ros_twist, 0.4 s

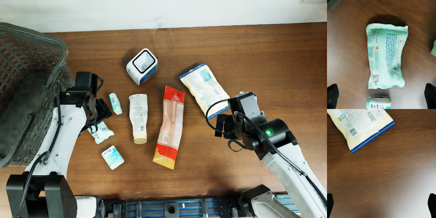R 237 -209 182, 41 -10 -90, -15 -99 4, 97. L 290 263 128, 15 16 -98, 56 -83 -6, 89. Camera 15 30 919, 36 -2 -93, -5 -100 0

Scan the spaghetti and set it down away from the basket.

right_twist: {linear: {x: -0.003, y: 0.107, z: -0.026}, angular: {x: 0.04, y: 0.12, z: -0.04}}
right_gripper: {position: 0.097}
left_twist: {linear: {x: -0.036, y: 0.004, z: 0.108}, angular: {x: 0.12, y: -0.23, z: -0.11}}
left_gripper: {position: 0.090}
